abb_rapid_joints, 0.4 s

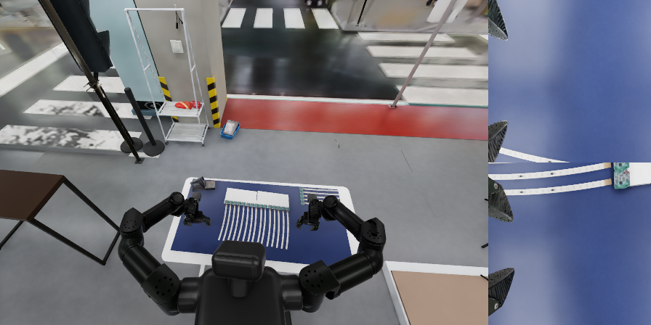R joints -81 -69 97 -89 -146 52 -54, 384 -378 74, 0 0 -100, -20 -98 0, 59. L joints -87 52 -104 -85 145 52 54, 424 258 61, 0 0 -100, -5 -100 0, 95. Camera -124 -23 1308, 65 0 -76, -2 -100 -2
T_ROB_R: MoveAbsJ [-81.3,-69.1,96.8,-88.9,-145.6,52.0,-53.7], vmax, fine, tool0;
T_ROB_R: g_MoveTo 59.0;
T_ROB_L: MoveAbsJ [-86.8,51.8,-103.6,-85.2,145.0,51.7,53.8], vmax, fine, tool0;
T_ROB_L: g_MoveTo 94.8;

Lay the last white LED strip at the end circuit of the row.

T_ROB_R: MoveAbsJ [-81.6,-69.4,96.7,-88.1,-145.1,52.9,-53.1], vmax, fine, tool0;
T_ROB_R: g_MoveTo 60.2;
